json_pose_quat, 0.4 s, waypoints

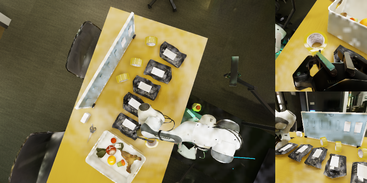R 371 224 128, -31 54 -78, 88 48 -2, 62. Camera 529 31 1432, 3 -6 -100, -89 -46 0
{"arm": {"position": [0.371, 0.224, 0.128], "rotation": [0.290, -0.482, -0.811, -0.162], "gripper": 0.062}}

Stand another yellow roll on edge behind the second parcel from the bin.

{"arm": {"position": [0.347, 0.242, 0.140], "rotation": [0.330, -0.473, -0.794, -0.192]}}
